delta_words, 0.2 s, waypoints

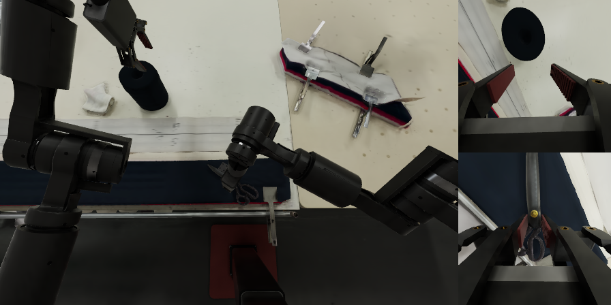R 28 696 97, 0 100 0, 56 0 83, 26. L -253 479 449, -2 97 24, 24 -23 94, 67. Camera 742, 2 96 29, 100 -2 0

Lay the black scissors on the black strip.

R down 4 away 2 tipaway 0 close 26 L left 3 down 2 near 1 ccw 1 close 1
